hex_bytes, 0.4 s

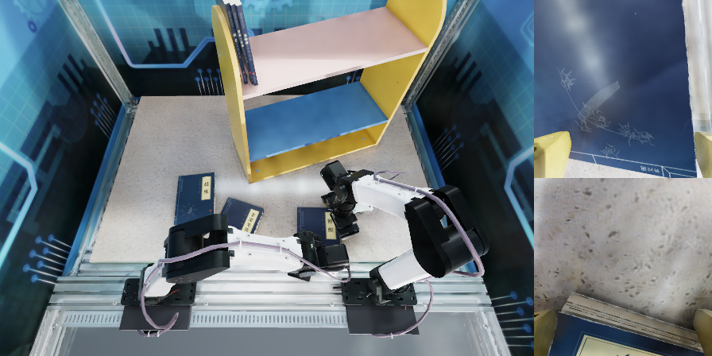R 216 833 332, 4 100 4, 32 3 -95, 88. L 107 834 224, 11 92 38, -28 39 -88, 79. Camera 849, 0 86 50, 100 1 0

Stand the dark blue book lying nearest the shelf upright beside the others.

76084F8107F97FA6840F6800800800800800800253
